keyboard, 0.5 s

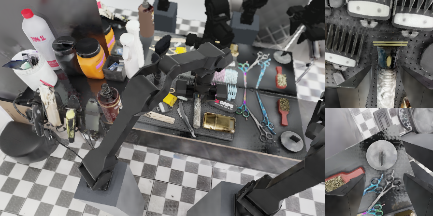R 474 584 291, 0 100 0, -60 0 -80, 51. L 147 682 453, 0 100 0, 99 0 -12, 37. Camera 709, 1 85 52, 100 -1 0

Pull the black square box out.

R> x1 L> a20 r55 i1 e5
